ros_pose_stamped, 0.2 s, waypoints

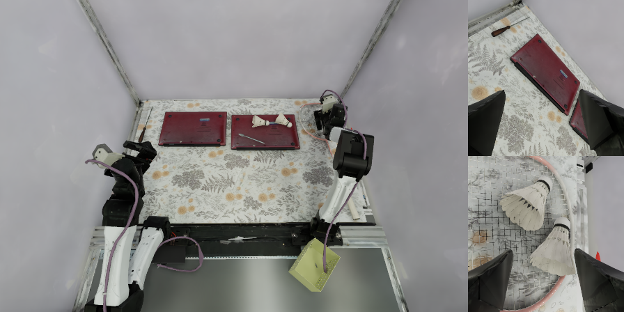R 550 -447 73, 86 -17 -49, 3 -93 37, 71. L 220 344 314, 90 38 -22, 43 -66 61, 87. Camera -185 6 982, 50 2 -86, 0 -100 -2
right_pose: {position: {x: 0.5505, y: -0.4466, z: 0.0733}, orientation: {x: 0.856, y: 0.107, z: 0.481, w: 0.159}}
right_gripper: {position: 0.0709}
left_pose: {position: {x: 0.2197, y: 0.3443, z: 0.3139}, orientation: {x: 0.671, y: 0.401, z: 0.617, w: 0.088}}
left_gripper: {position: 0.0870}

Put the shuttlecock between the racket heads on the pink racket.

right_pose: {position: {x: 0.5520, y: -0.3976, z: 0.1047}, orientation: {x: 0.842, y: 0.188, z: 0.494, w: 0.111}}
right_gripper: {position: 0.0870}
left_pose: {position: {x: 0.2197, y: 0.3443, z: 0.3141}, orientation: {x: 0.671, y: 0.401, z: 0.618, w: 0.088}}
